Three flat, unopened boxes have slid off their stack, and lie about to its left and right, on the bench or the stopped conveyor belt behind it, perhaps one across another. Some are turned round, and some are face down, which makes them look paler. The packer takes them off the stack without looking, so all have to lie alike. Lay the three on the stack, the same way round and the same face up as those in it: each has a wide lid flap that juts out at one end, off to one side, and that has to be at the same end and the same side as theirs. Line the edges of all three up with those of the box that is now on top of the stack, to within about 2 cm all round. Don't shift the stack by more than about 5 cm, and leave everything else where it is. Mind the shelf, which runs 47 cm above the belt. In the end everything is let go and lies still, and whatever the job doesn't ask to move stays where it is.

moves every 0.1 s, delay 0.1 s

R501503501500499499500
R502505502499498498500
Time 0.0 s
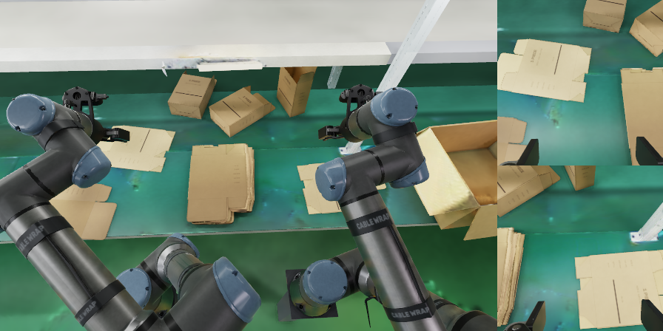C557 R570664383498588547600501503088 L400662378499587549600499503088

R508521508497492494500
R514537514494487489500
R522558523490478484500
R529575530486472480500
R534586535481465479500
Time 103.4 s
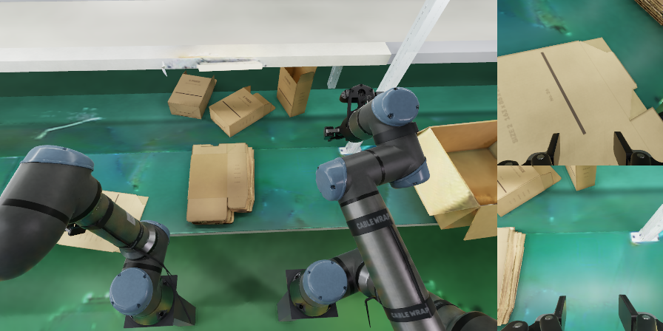C557 R570664383497588547600501504052 L352754347557571540578467447052

L486498439498447445487
L483506443498448443492
L482514447498450441493
L482524457500452439500
L482532466501455437500
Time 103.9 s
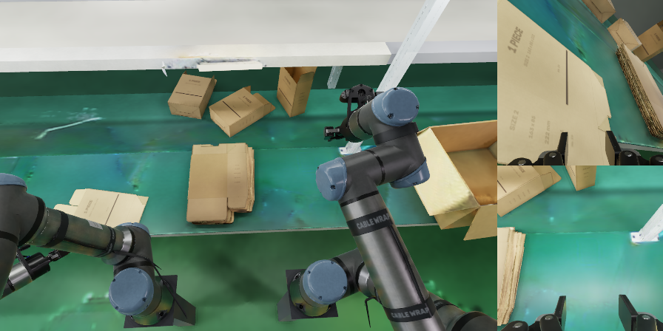C557 R570664383497588547600501504052 L348754330557537573563423490038

L482536476503461441500
L483538484504466445500
L487531491504476459500
L490523495503483471500
L494515497502490482500
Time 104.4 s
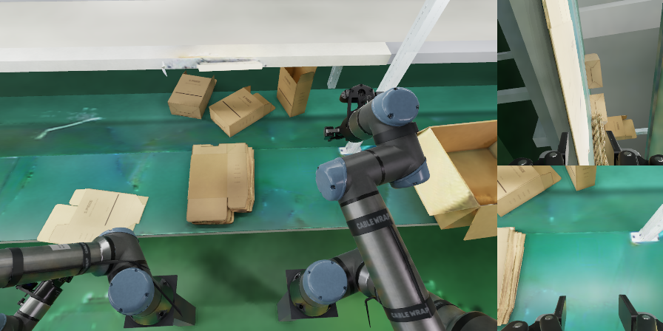C557 R570664383497588547600501504052 L343764322536506593512401502037

L497508499502494490500
L499504499501497495500
L500502499501499497500
hold
hold
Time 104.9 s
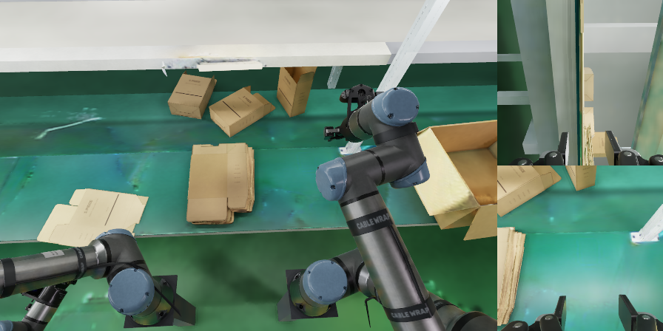C557 R570664383497588547600501504052 L342767322530500595500400500037

hold
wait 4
L500500503
L501500505
L505501514500500501490
L508501523500500501490
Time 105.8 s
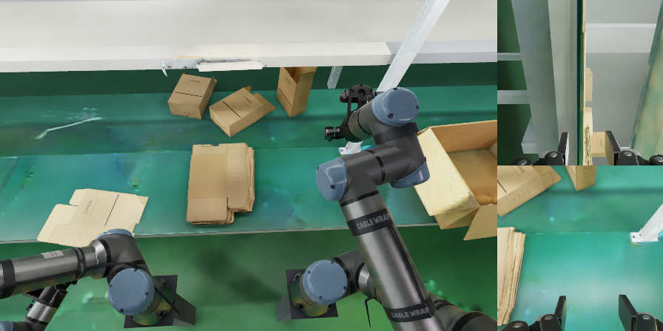C557 R570664383497588547600501504052 L342767322531499595499400500037

L511501529500500500489
L512500532
L510500527500500500471
L508500521500500500473
L505500514500500500473
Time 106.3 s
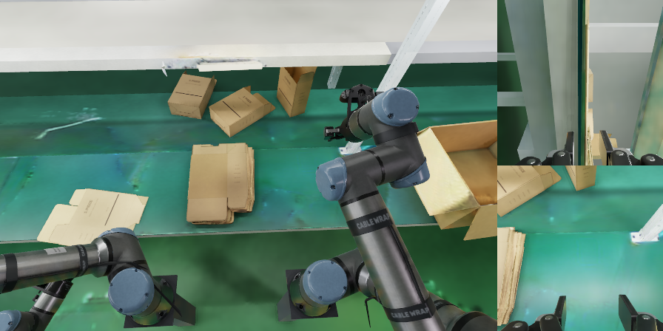C557 R570664383497588547600501504052 L345767330531499595499400500027

L503500509500500500474
L501500505500500500488
L501500503500500500495
L500498502500500500495
L500496501500500500495
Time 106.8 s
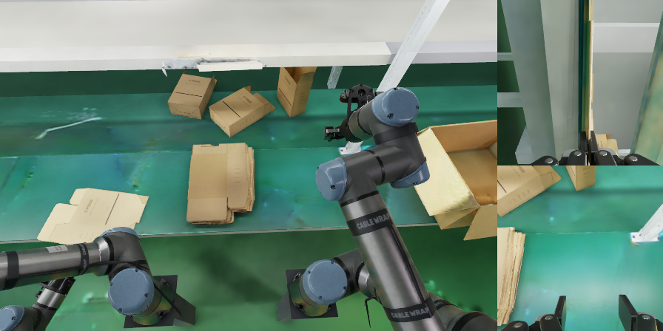C557 R570664383497588547600501504052 L346767332531499595499400499005

L500487500
L500478500
L500470500
L500465500
L500470500
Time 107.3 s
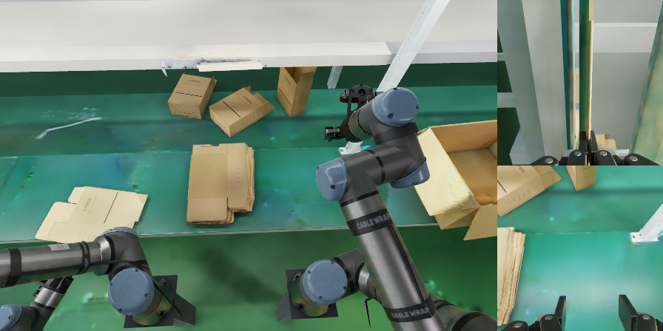C557 R570664383497588547600501504052 L346763332531499595499400500005

L500476500
L500484500
L500491500
L500495500
L500497500
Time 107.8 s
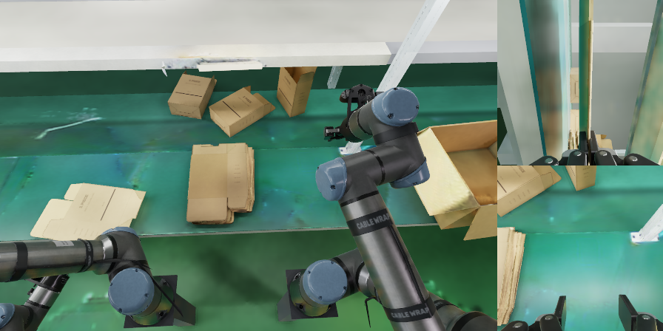C557 R570664383497588547600501504052 L346756333531499595499400500005

hold
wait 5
L501499501500500502495
L502497502501500503495
L507485510504503513495
L512474517508505522496
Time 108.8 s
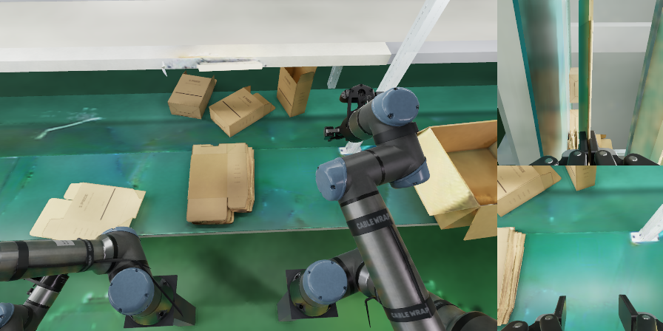C557 R570664383497588547600501504052 L346755333531499595501400499005

L521458528514509535495
L528446536519511545495
L534438543524514552495
L539434547528516556495
L544435550531519557496
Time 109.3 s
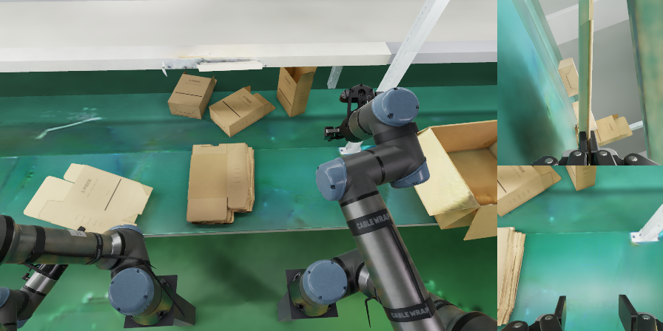C557 R570664383497588547600501504052 L353741343541500591541411481005

L547437552534521557496
L553442555537523555496
L557447557540525553495
L564454559542527549495
L570460560544528546495
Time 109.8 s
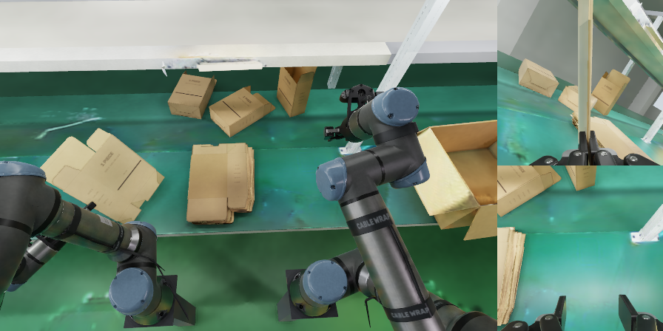C557 R570664383497588547600501504052 L366725358559500580571453447005

L577469559545528542495
L583476558546528538496
L589486555548526535496
L593494553549525532496
L596506548551523530496
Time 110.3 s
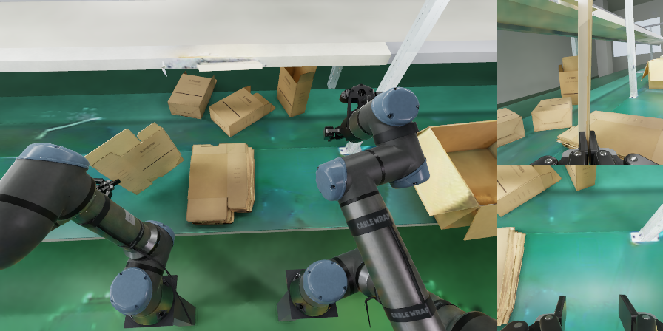C557 R570664383497588547600501504052 L391715378582500557556522420005

L596515545553522528495
L594528541556520526496
L591537539559518525495
L587547537561517523495
L584554535562516521496
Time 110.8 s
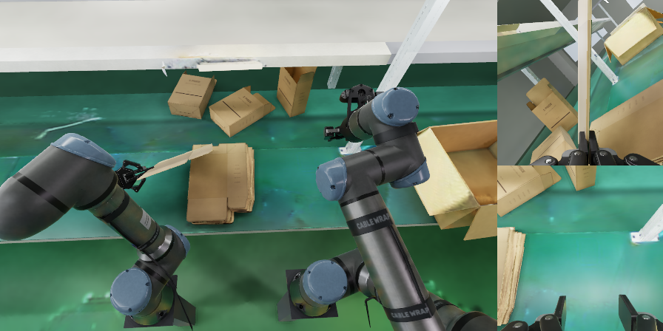C557 R570664383497588547600501504052 L416721390592499539528571436005

L578558532560515518495
L572560529557514516496
L557557522545511513496
L543552516534508511495
L528543510521505508496
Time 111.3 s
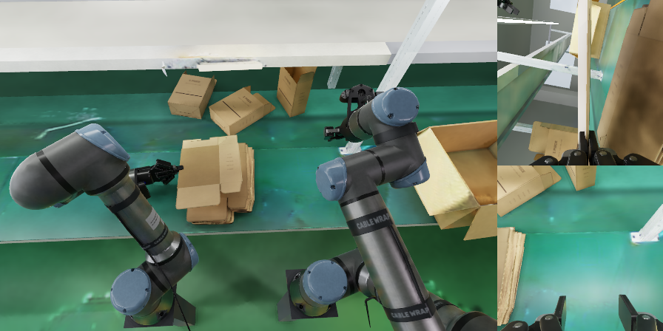C557 R570664383497588547600501504052 L438737400597500525504599485005

L516536506512503507496
L508526504506502505495
L504518502503501503495
L502511501
L501506500
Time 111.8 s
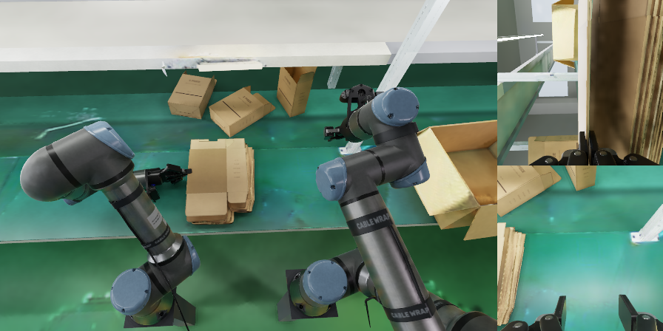C557 R570664383497588547600501504052 L443747402598504522496600499005

L501504500
L501502500
hold
hold
hold
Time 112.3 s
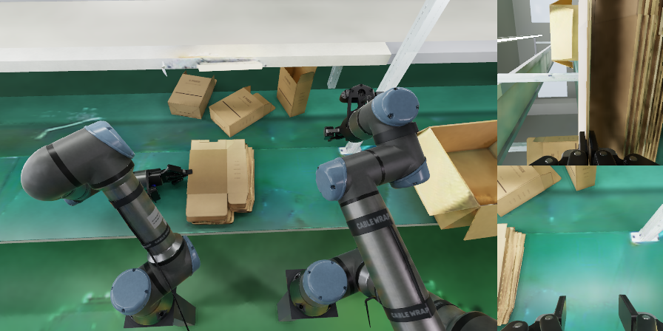C557 R570664383497588547600501504052 L444748403598504521496600499005

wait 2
L499500500499500501514
L499500500499500503513
L499501499498500507517
L499501499498500511517
L499501499498500514511
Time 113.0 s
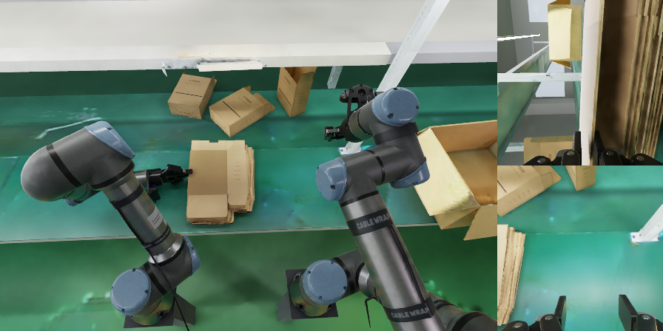C557 R570664383497588547600501504052 L444749402597507521493600498016

L499501499497501517507
L499501499497501519506
L498501499497501520505
L492501498497500518500
L485501497498500516500
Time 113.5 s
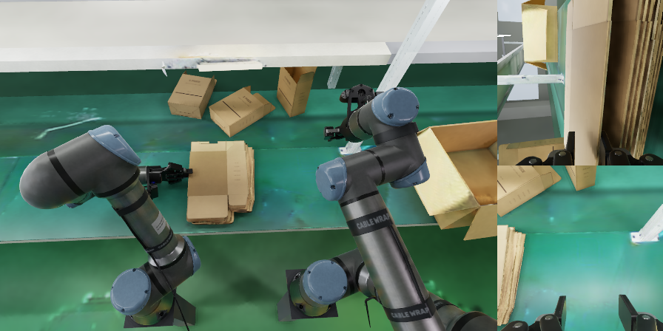C557 R570664383497588547600501504052 L443749402595524520477597495026

L474497495498500512500
L464492493499500508500
L459474493499500504500
L458456493
L462439494
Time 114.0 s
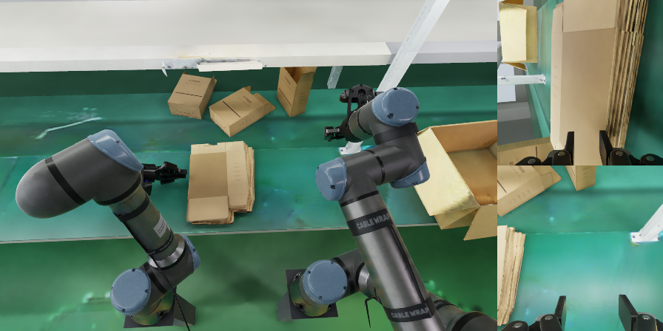C557 R570664383497588547600501504052 L436747400592535519466594492027

L466427495
L474434496
L481444497
L487462498
L492477498
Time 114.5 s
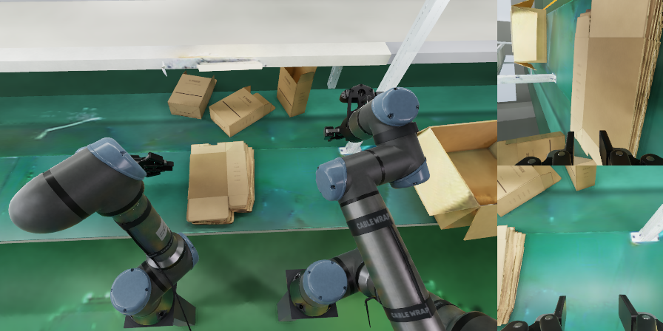C557 R570664383497588547600501504052 L427729398592535519466594492027

L495487499
L497493500
L498496500
L498498500
hold
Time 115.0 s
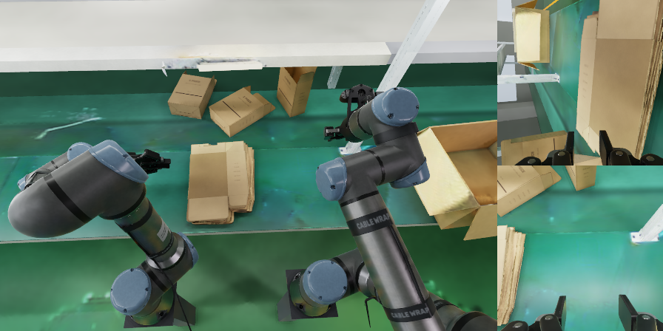C557 R570664383497588547600501504052 L426725398592535519466594492027

hold
hold
hold
hold
hold
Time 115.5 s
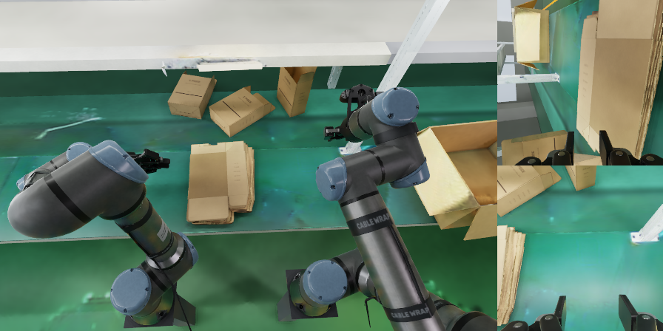C557 R570664383497588547600501504052 L425725398592536519465593492027

hold
hold
hold
hold
hold
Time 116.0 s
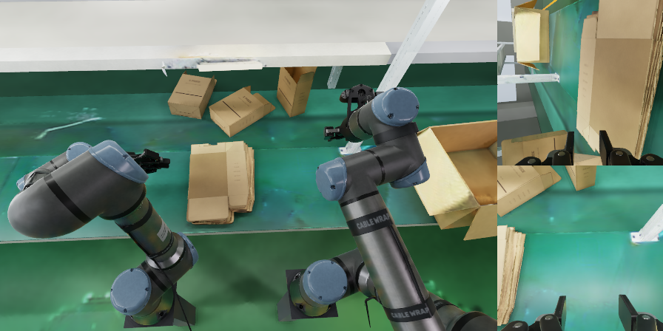C557 R570664383497588547600501504052 L425725398592536519465593492027

hold
hold
hold
hold
hold
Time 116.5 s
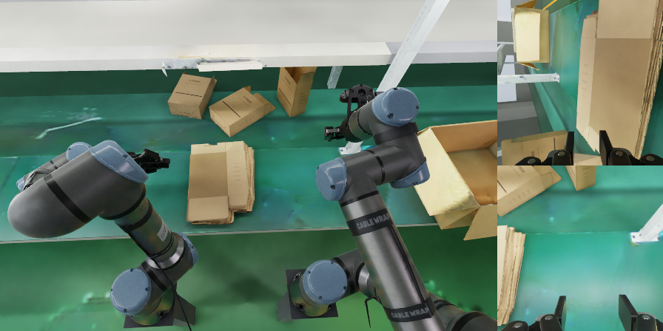C557 R570664383497588547600501504052 L425725398591536519465593492027

done
